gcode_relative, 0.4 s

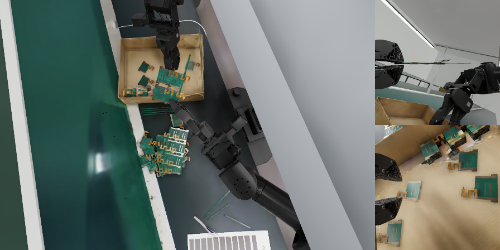R 296 -262 71, 2 40 -91, -64 -70 -32, 27. L 347 -72 228, 45 -87 21, -24 -34 -91, 3. Camera 356 117 766, -6 -19 -98, -95 30 0

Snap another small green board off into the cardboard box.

T1 G91 G1 X16.9 Y10.3 Z38.0 A3.8 B-4.5 C1.5 S28.1
T2 G91 G1 X0.0 Y0.0 Z0.0 A0.0 B0.0 C0.0 S0.0
